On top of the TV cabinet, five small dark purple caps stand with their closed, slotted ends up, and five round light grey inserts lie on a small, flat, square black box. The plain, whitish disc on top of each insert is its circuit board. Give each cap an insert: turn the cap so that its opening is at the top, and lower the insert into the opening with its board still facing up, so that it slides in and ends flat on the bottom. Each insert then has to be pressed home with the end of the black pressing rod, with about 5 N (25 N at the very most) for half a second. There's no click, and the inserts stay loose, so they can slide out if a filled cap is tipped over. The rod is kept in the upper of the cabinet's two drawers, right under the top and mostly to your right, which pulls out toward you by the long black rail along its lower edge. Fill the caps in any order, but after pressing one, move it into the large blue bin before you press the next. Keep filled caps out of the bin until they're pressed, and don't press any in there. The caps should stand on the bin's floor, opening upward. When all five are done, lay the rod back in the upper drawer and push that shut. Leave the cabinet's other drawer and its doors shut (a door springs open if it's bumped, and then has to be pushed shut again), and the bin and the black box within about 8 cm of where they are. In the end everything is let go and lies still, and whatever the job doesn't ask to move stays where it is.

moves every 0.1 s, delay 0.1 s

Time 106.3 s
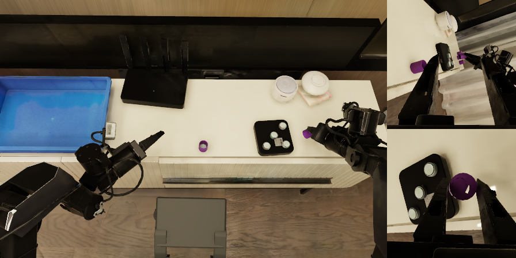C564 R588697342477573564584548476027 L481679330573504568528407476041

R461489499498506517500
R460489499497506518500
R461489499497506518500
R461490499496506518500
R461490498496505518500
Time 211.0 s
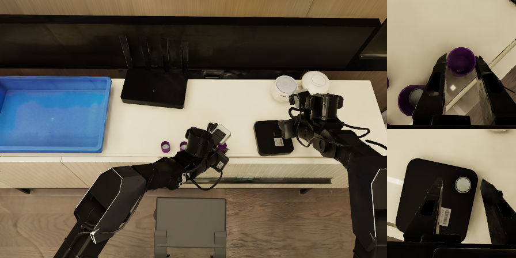C564 R573698351482575564596501526038 L525709335553562558574499433026

R501510499500499499500
R501507499
R501504500
hold
hold
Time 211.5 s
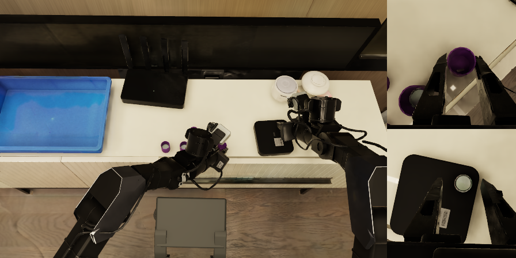C564 R573701350482575563596500527038 L525709335553561558574499433026

hold
hold
R501505502 L500500500500500500517
R501509505 L500500500500500500517
R501514504 L500500500500500500511
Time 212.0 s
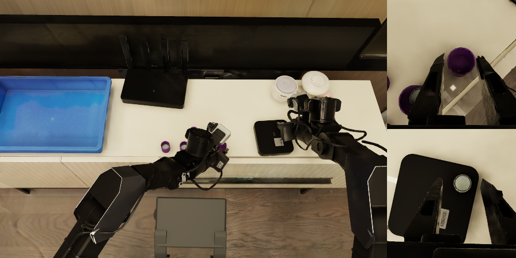C564 R573702351482575563596500527038 L525709335553562558574499433036

R501515503
R500514501
R500513500
R500509499499500499494 L500491500
R500505499499500499494 L500484500
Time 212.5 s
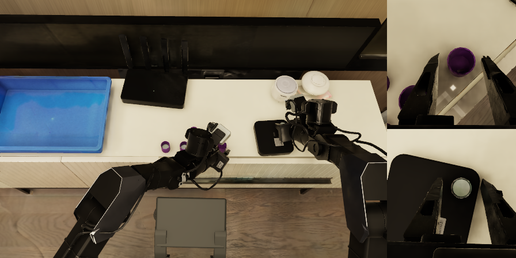C564 R574707352482575564596500527036 L525709335553562558574499433041

R500501499500500500488 L500479501
R500500499500500500488 L502479500
R499500500500500500488 L502485499
R499499500500500500488 L502489499
R499499500500500500489 L501491499
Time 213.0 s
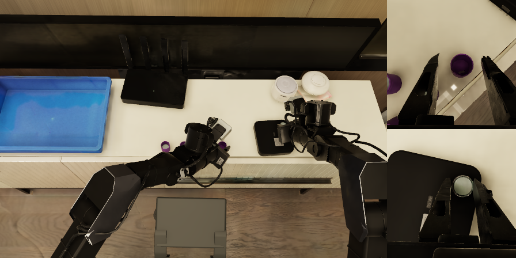C564 R574708352483576563596500527021 L524702335553562558574500433041

R500500500500500500489 L501490499
R500500500500500500494 L502489499
R500500500500500500494 L502490499
R500500500500500500494 L502493499
R500500500500500500504 L501496500
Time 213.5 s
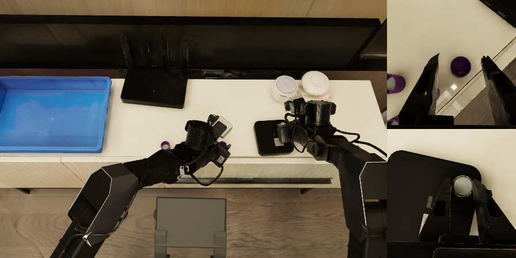C564 R574708352483576563596500527020 L525699335553562558574500432041

L501498499
hold
hold
L501498500
L501498500
hold
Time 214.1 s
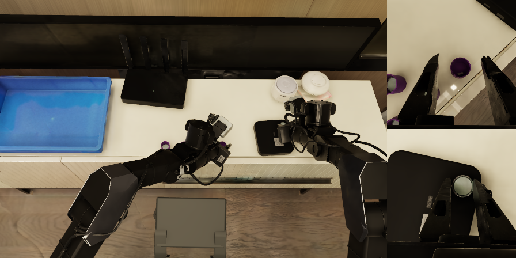C564 R574708352483576563596500527020 L525698335553562558574499433041

hold
R499485499 L486498499499499500500
R498471499 L470496498499497500500
R497463500 L462494500500496500500
R486466498502498500500 L460494501500496501500
R476478492 L461496498499497501500
R470486489501498501500 L463496498500497501500
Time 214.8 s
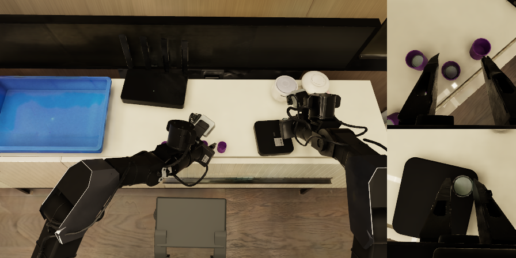C564 R572698351483576563596499528020 L512695334551562560577499436041

R466493486500497501500 L462495499500497500500
R463496485 L462496499500497500500
R461496484501497501500 L461496499500496501500
R460496484501497501500 L461496499500496501500
R461496484501497501500 L462495499500497500500
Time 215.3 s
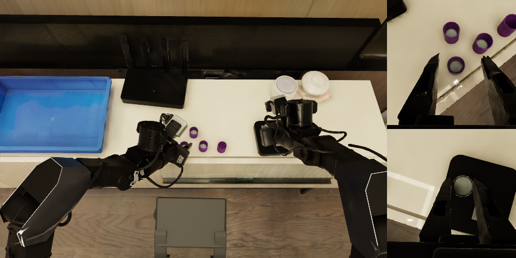C564 R556697344482576562595498531020 L494693333547563562580499440041

R461496484500497502500 L461495499500497500500
R461497483500497502500 L461495499500497501500
R461498484500497501500 L461495499500496501500
R461498483500497501500 L462495499500496501500
R463501485 L461495499500496500500
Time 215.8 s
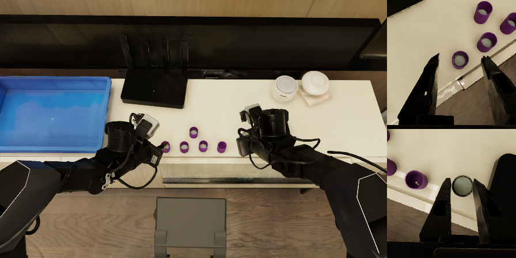C564 R540696337479576561594498534020 L477690332544563564583499444041

R466504485500497501500 L460494499501496500500
R470505487 L462495499501496501500
R481505491 L476497500
R490508495 L481498500
R496509499 L481499499500499500500
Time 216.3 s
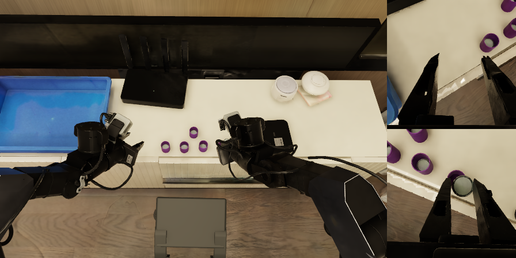C564 R527696332476576561593499537020 L462688331541563566586499448041

R499511499 L479498500
R499511499 L482497500
R499509499 L486498500500498501500
R499507499 L488500500
R500506499 L490500499
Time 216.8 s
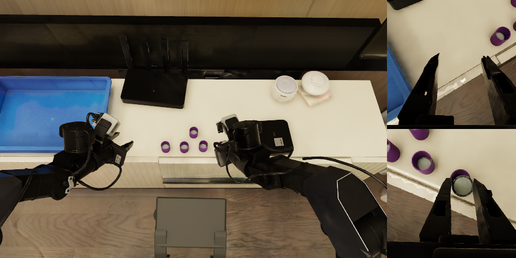C564 R526700332476576561593499537020 L455687331540563567586499450041

R500506499 L490500499
R500506500 L491500499
R500507500 L494501500
R500507500 L496501500
R500506499 L498502500
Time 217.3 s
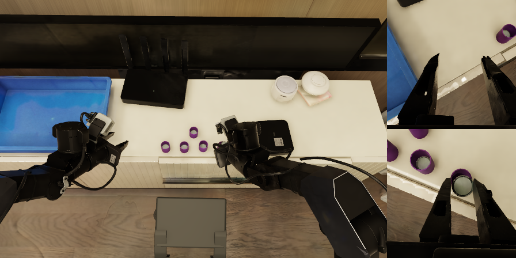C564 R526701332477575561593499537020 L452686330539563567587499451041

R500503499 L498501500
R500502499 L498501500
hold
hold
hold
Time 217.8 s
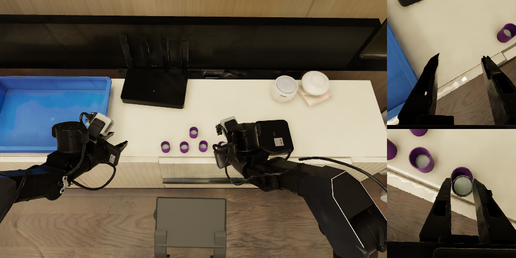C564 R526702331477576561593499537020 L452687330539563567587499451041

hold
R499503502
R499504505
R498506506
R498506506
R498505503
R499506501
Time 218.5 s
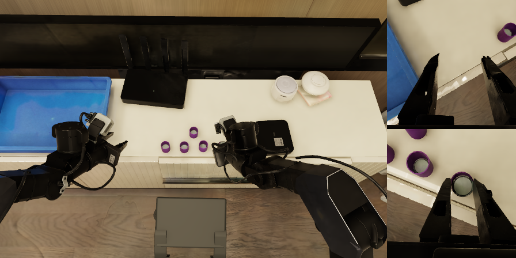C564 R526704333477576561593499536020 L452687330539563567587499450041

R500506501
R500508500
R501508500
R501508500
R501507498
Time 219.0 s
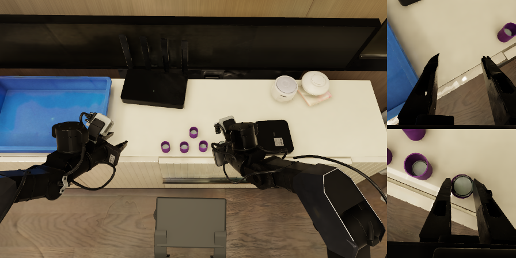C564 R525706334476575562593500536020 L452687330539563567587499450041

hold
hold
R500502499
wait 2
R500501499500500500515
R500501499500500500515
R500501499500500500510
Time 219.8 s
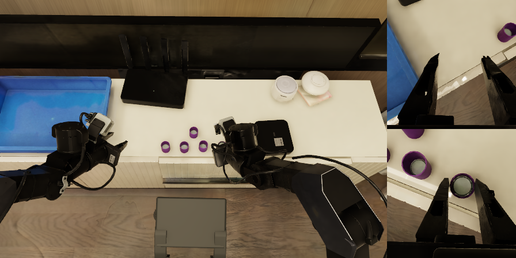C564 R525707334476575562593500536029 L452687330539563567587499450041

hold
hold
hold
R500484498
R501469497499501501500
R504470490499507505494
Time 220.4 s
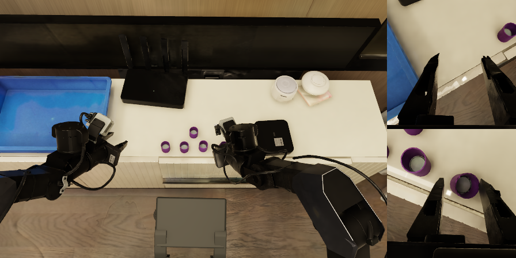C564 R526707332477577559593500536034 L452687330539563567587499450041

R507474486500513509494
R510485478499515510493
R511491475498516510500
R511493474498517511500
R511493474499517511500
